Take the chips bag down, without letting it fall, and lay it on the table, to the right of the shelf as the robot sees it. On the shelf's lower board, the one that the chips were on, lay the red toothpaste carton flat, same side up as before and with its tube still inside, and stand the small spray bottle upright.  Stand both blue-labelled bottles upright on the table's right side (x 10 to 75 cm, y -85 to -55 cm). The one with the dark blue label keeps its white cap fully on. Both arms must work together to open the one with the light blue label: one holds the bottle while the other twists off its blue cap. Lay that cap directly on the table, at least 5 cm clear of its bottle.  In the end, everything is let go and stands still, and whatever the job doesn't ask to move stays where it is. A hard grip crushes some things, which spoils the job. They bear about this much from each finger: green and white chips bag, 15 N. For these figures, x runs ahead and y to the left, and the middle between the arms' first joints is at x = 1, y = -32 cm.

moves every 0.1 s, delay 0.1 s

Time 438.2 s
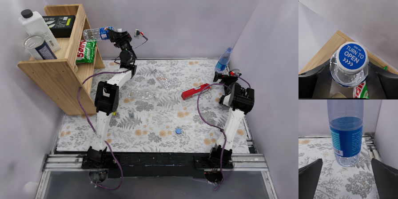C560 R621726435500486599600502500089 L442648437454448572505579561053

L474501499505501499490
L471504499505502499490
L471506500504502499490
L471504498505502499490
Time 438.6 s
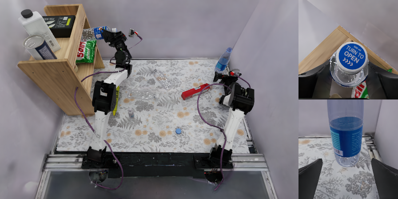C560 R621726435500486599600502500089 L434648438454445569506576565053

L472500497506502498490
L472499496506502498490
L472499496506502499490
L472500496505502499490
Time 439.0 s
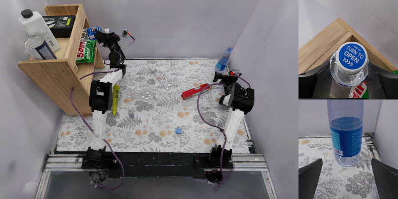C560 R621726435500486599600502500089 L424649438453442566508572569053

L471500495505502499490
L471500495506502498490
L471499495506501497490
L471498494507501495490
